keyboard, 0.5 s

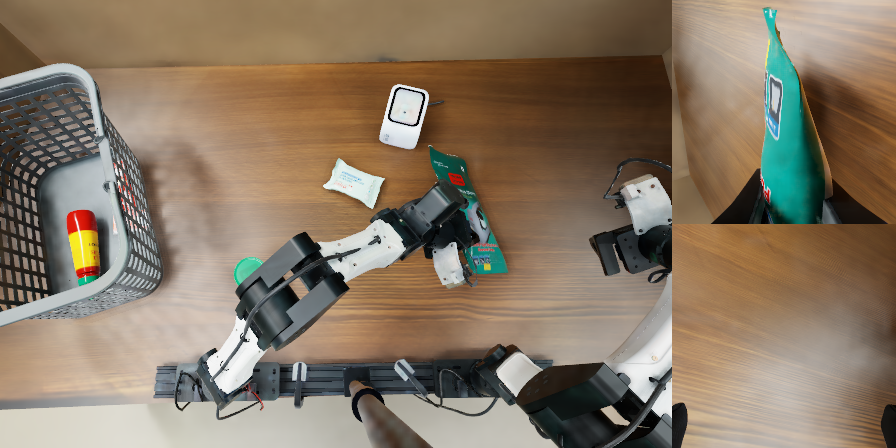R 487 678 205, 14 87 47, 90 -31 31, 103. L 272 830 232, 78 62 3, -61 78 -12, 20. Camera 912, 0 95 31, 100 0 0

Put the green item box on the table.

L> f8 x6
